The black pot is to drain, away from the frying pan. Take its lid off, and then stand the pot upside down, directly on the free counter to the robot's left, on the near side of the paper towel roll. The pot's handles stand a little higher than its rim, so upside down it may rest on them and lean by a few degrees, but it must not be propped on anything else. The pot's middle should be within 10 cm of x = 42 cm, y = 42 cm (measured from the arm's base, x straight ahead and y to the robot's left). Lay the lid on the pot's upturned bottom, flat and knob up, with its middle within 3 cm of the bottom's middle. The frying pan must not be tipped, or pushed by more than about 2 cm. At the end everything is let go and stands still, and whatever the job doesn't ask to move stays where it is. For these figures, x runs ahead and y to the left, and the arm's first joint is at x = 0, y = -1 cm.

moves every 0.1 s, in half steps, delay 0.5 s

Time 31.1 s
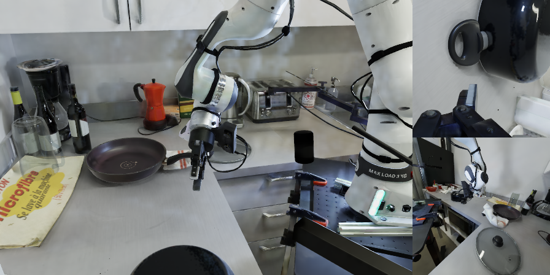C524 R495615432488559420493420441075e568482448

R545458658567498488500
R542474664554500489500
R541486670546500491500
R540502674532498490500
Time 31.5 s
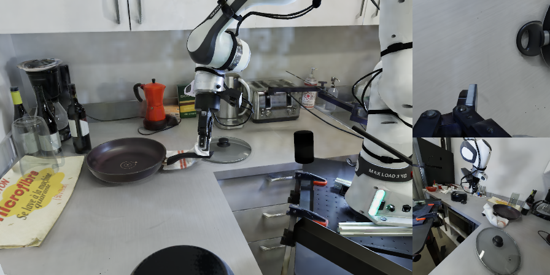C524 R500602457493589454489454412075e586470442

R539512679522498491500
R536520685512498492500
R530528693508494491500
R526538697503492489500
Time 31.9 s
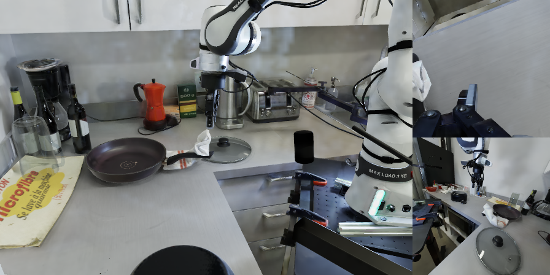C524 R506593482496599488487487402075e596466440

R519542695500492492500
R515552688498492491500
R514558684495492491500
R511582662494492490500
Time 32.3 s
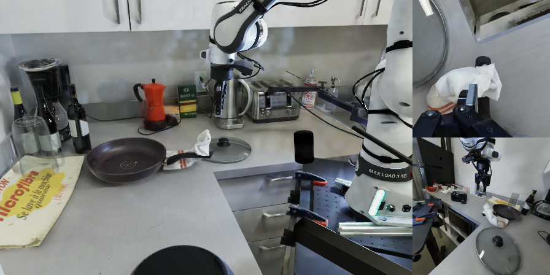C524 R513592507496600499484499401075e596467444

R506604642492492491500
R498634606492492491500
R490654576492490491500
R482652546492490494500
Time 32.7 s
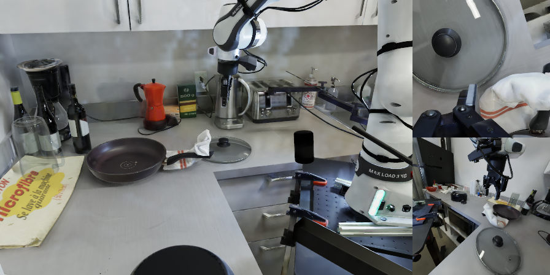C524 R519594535496600503484502401075e588472452

R479642527495490497500
R479614516495492497500
R481590512496492498500
R483560507496492498500
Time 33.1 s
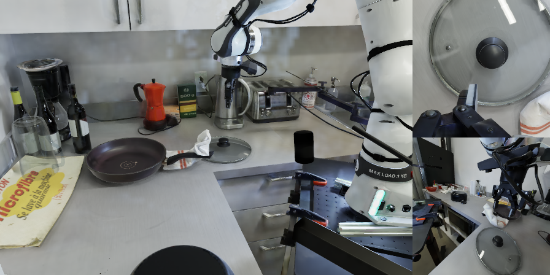C524 R524604555498600503484502401075e578481463

R484542506494492500500
R486532505494494500500
R487528504494494500500
R489528502494494500500
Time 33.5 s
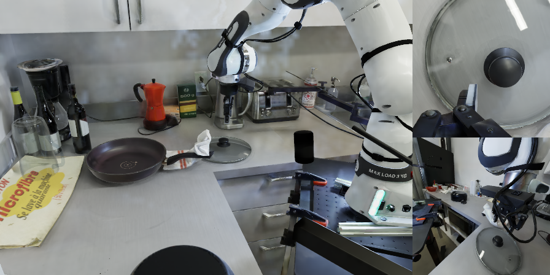C524 R523621559500600502485502401075e571491471

R490530501494492500500
R492528500494494500500
R496520498496496498500
R499510499
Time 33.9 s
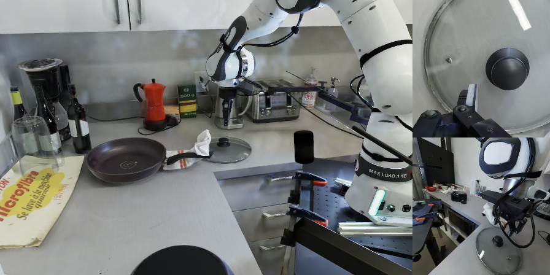C524 R523624560500600502485502401075e569493472

hold
R500494497
R501492499
R503494497
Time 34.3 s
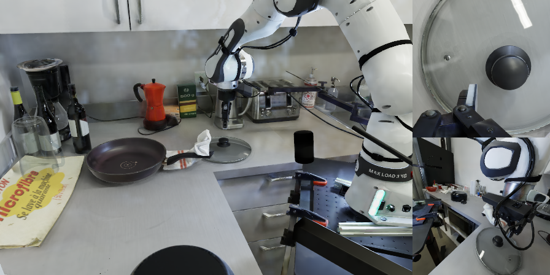C524 R521627560499600501487501401075e568495473

R504496496
R504496496
R504496496
R504496496
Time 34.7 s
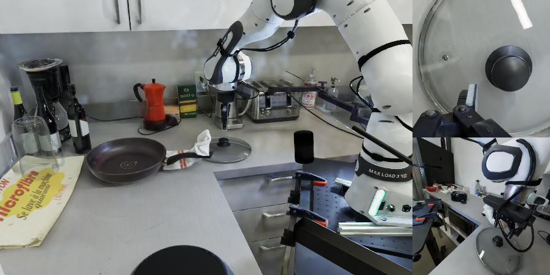C524 R521629560500600500488500401075e567497474

R504496496
R503496495
R503512497
R503528497
R501554499
R499576501
R495586507
R491588514
R488574519
R483560523
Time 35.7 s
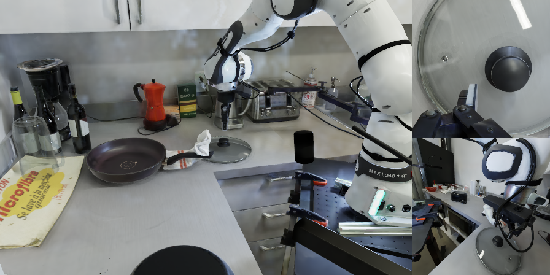C524 R521629560500600500487500401075e567497474

R483542523505498503500
R483528523505498503500
R485520522505500503500
R483518520505500503500
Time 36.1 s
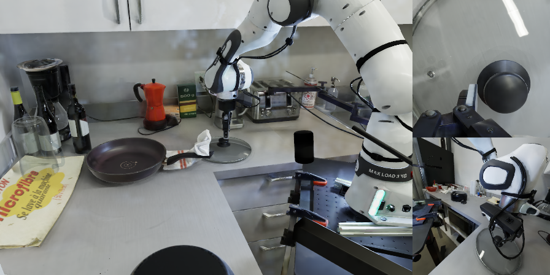C524 R523638558501600498487498401075e566501476

R485518519
R486520518
R489520515504500502460
R494516511501500501460
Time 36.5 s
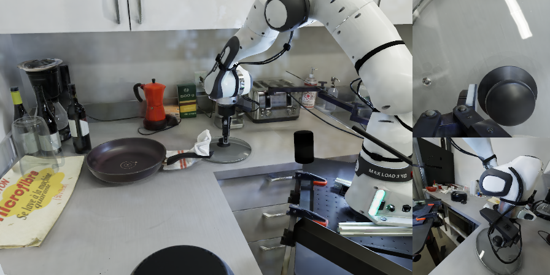C524 R523643558501600498487498401075e564504478

R495510507501500501460
R497502503500500500460
R499496501500500500460
R500496500500500500460
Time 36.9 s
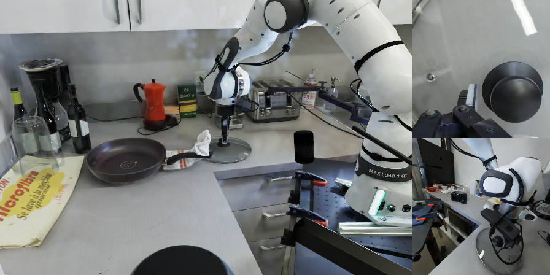C524 R521644560500600499487499401073e564506479

R500496500500500500460
R500496500500500500460
R500496500
R500496500
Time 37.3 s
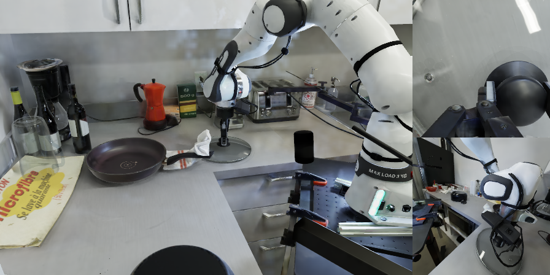C524 R521646561500600500487500401046e564508480

R500496500
R500496500
R500496500
R500496500
R500496500
R500474500
R500450500
R501408499
R504368496
R510328491
R515302484
R518296466498500494490
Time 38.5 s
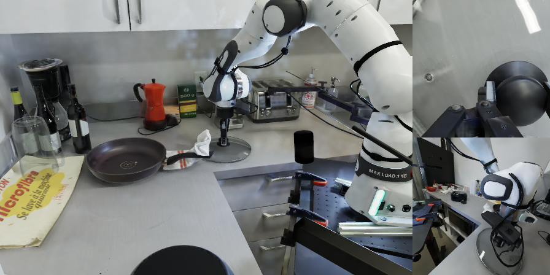C524 R520646561500600500487500401046e564507479

R520300450498502494490
R519332419499502493490
R517360393498504491490
R511402353498504491490
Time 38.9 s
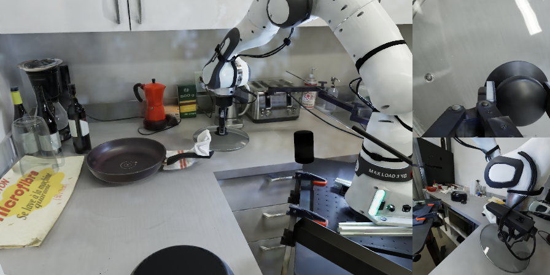C524 R518631564497600501488500401046e567500476

R507432325498504491490
R504460303499504493490
R505476295499504493490
R505484295502504496490
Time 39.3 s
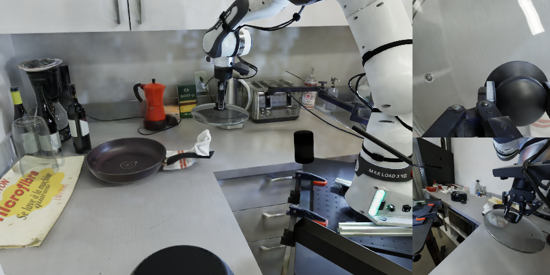C524 R516603561497600501489500401046e574487468

R503488299
R500488302504502499490
R500486305
R497484307504502499490
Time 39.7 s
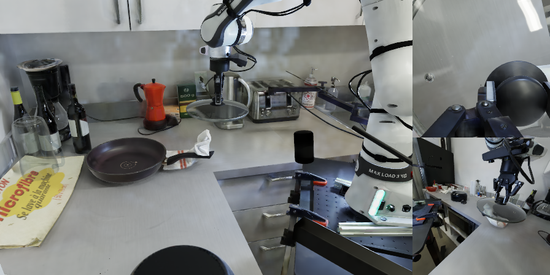C524 R512594540499600499489499401046e580477457

R497484310506504500490
R495484314507504499490
R495486317507504499490
R495486320506502500490
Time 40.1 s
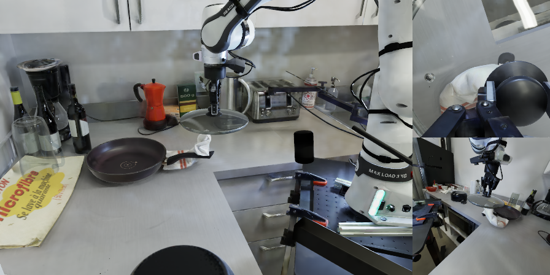C524 R509594511502600497489498401046e588470447

R495488323506502500490
R493488327507502502490
R490488327507504502490
R489490328507504502490
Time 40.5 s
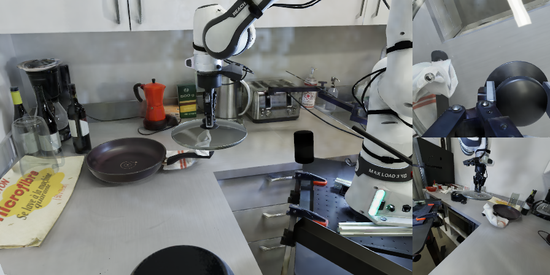C524 R504594482503600497489497401046e594467440

R489490328506504500490
R487490329506504500490
R483490330506504500490
R477492330504504499490
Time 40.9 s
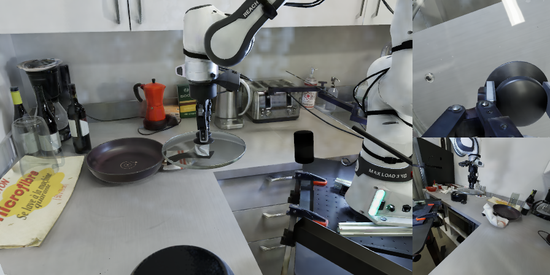C524 R500593454504600497489497401046e597466434

R470494328504504499490
R467498328503506497490
R466500327503506495490
R467502328505506493490
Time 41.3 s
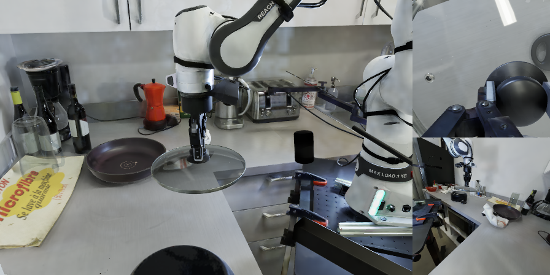C524 R498593427504600498490498401046e596466430

R467506331505506493490
R468520347506504495490
R468536365506504495490
R473556404507504496490
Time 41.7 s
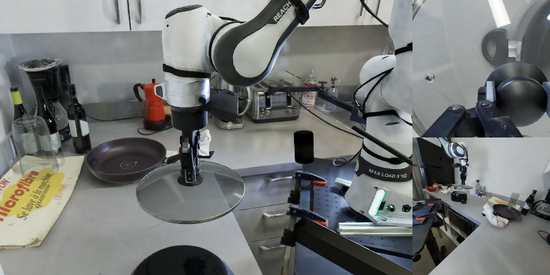C524 R494592400502600498490498401046e592467425

R478568436509504495490
R483566469509504498490
R484556488508504500490
R486532496508504503490
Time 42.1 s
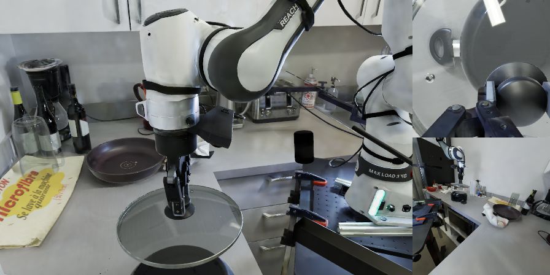C524 R490593373504600496489497401046e583471419

R489512499507502505490
R490498501507502505490
R493492501507502505490
R494494502507502505490
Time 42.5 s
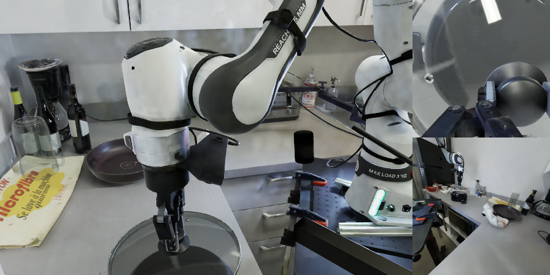C524 R489603362507600497489498401046e574476414

R497494503507502505490
R500496503505502503490
R500496503
R501496504
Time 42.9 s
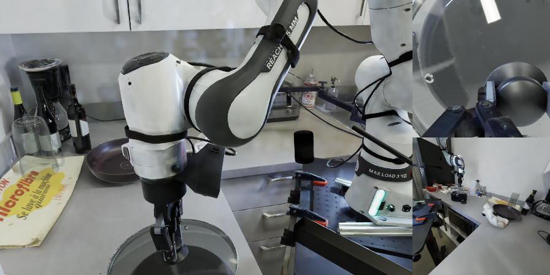C524 R488606362507600497489498401046e571478413

R500496506
R501498504
R503496503
R503496500
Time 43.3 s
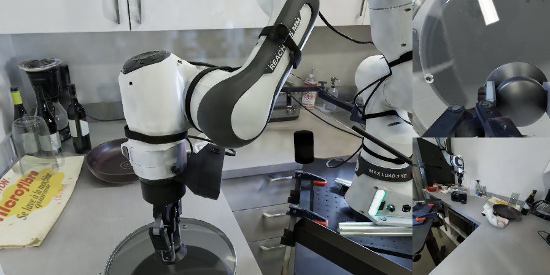C524 R487606362506600499488500401046e572478413

R503496500
R503498500
R504498502
R504500502
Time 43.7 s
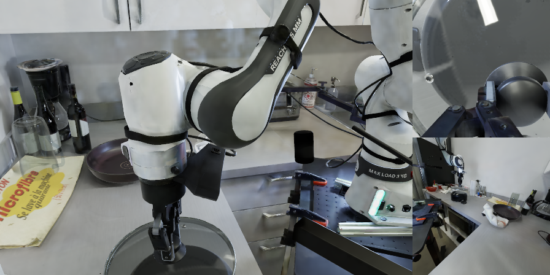C524 R487606362505600500488500401046e572478413

R504500502
R504500502
R507516505
R508534506
R512550508
R511562506
R505566503
R503564500
R499546499
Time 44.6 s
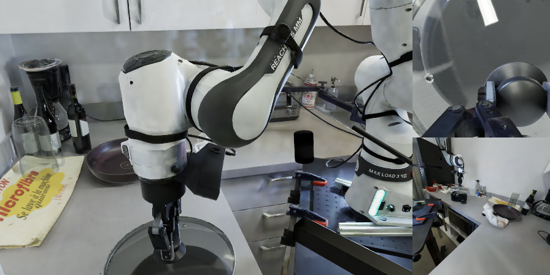C524 R487606362505600500488500401046e572478413

R496530496
R493518495
R493512495
R493512495
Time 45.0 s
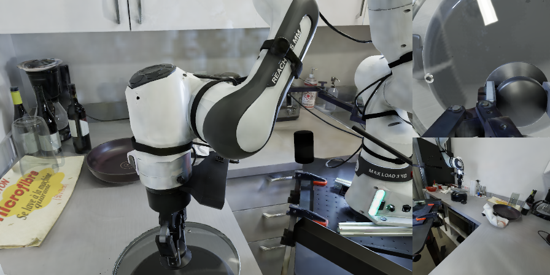C524 R489612364506600500488501401046e570479412

R495512497
R499512499
R500508500
hold
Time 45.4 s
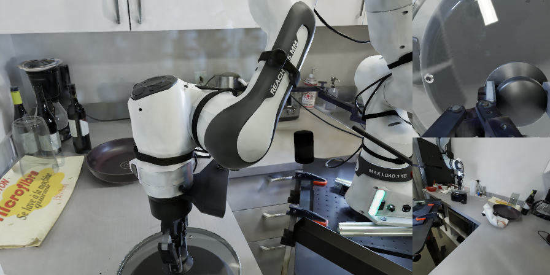C524 R490615364506600500488501401046e569481412

hold
hold
hold
R500496500500500500540
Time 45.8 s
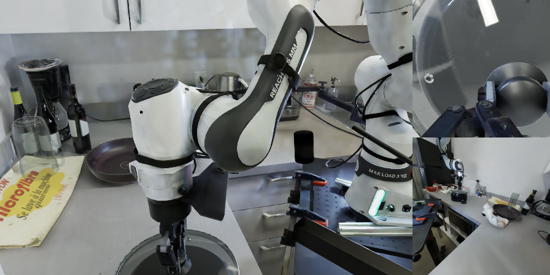C524 R489617363505600500488500401046e568481411

R500494500500500500540
R500474500500500500540
R503456500501500499535
R507424502500500497526
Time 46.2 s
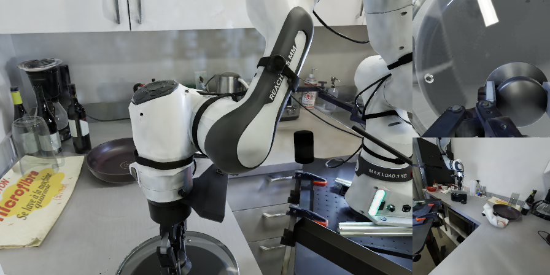C524 R489617363505600500488500401046e568481411

R511398503502500496517
R514378504502500493508
R517368501500500492500
R520380495498500491500
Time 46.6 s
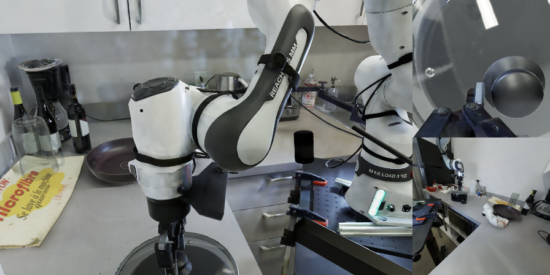C524 R488615363504600499488500401067e569481412

R520398493496500490500
R522428491496498490500
R520450493496498490500
R519478491495498488500
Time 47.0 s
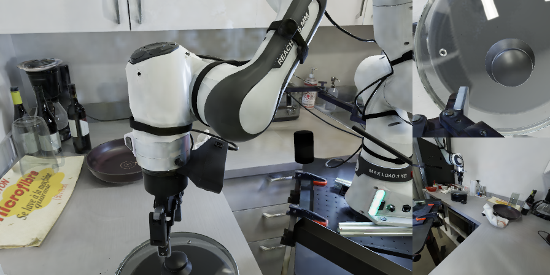C524 R486600364502600501488501401089e575476414

R516494491495498488500
R516504491495496488500
R515508490495496488500
R515508490495496488500
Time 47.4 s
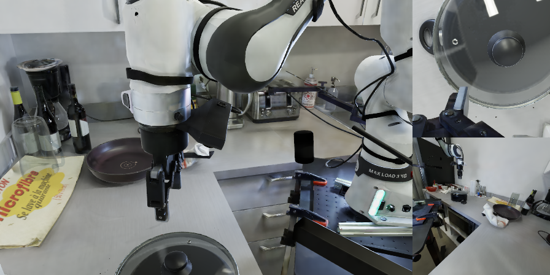C524 R487584364501600502486502401089e583471416

R515508490495496488500
R509506492496496490500
R503506495498498494500
R497506497
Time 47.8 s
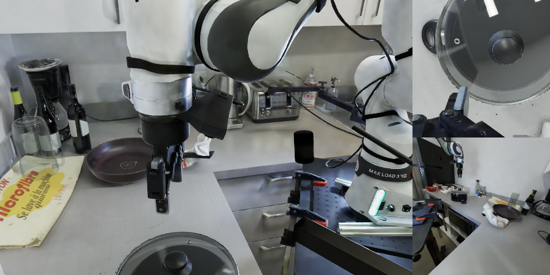C524 R487581365501600502486502401089e585471416

R496506498
R496504498
R497502500
hold
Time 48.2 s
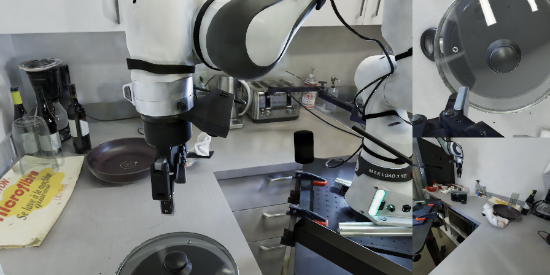C524 R489581364505600500487501401089e585471416

hold
hold
hold
hold
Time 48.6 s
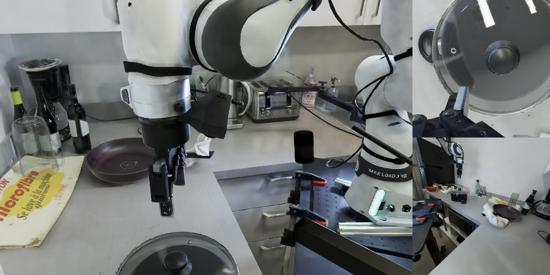C524 R489582363506600500488500401089e583471416

hold
hold
hold
hold
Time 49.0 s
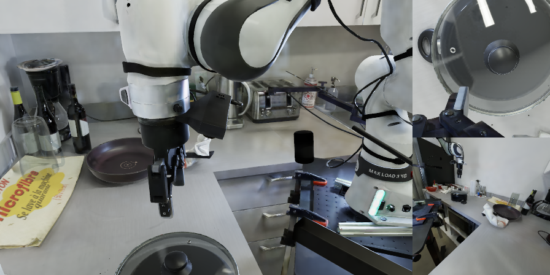C524 R489582363506600500488500401089e583471416

hold
hold
hold
hold
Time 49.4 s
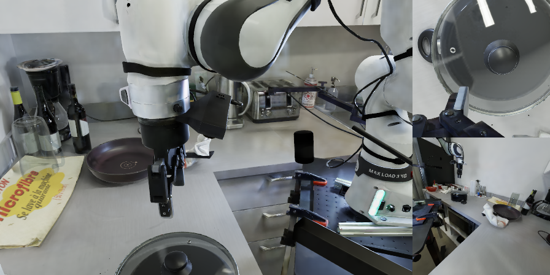C524 R489582363506600500488500401089e583471416

hold
hold
hold
hold
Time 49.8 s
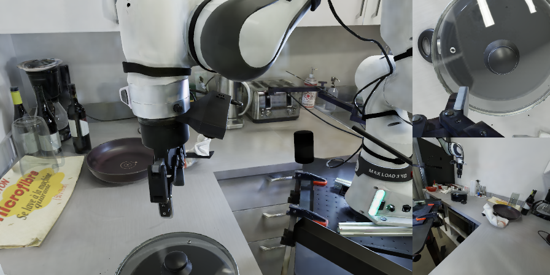C524 R489582363506600500488500401089e583471416

done
